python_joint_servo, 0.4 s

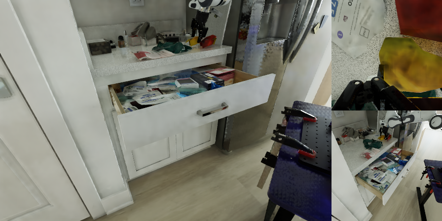R joints -36 56 16 -52 -15 130 -87, 784 -402 52, 34 -16 -93, -83 41 -38, 69. Camera 236 605 194, 55 -66 -51, -79 -61 -6
arm.servo_j([-0.621, 0.978, 0.276, -0.913, -0.263, 2.261, -1.518])
arm.gripper.move(0.069)

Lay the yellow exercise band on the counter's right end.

arm.servo_j([-0.605, 1.010, 0.254, -0.907, -0.275, 2.319, -1.497])
arm.gripper.move(0.087)
